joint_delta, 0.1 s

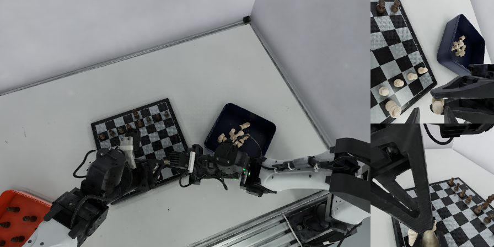R joints 48 106 39 52 -12 -11, 287 -23 126, 47 85 -25, 88 -45 13, 14. L joints -48 102 68 -8 16 -38, 289 10 145, 26 -71 -66, -41 -70 59, 25. Camera 127 -12 771, 36 -14 -92, -36 -93 0

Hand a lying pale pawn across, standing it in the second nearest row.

R500500500500500500486 L499523527502511510501
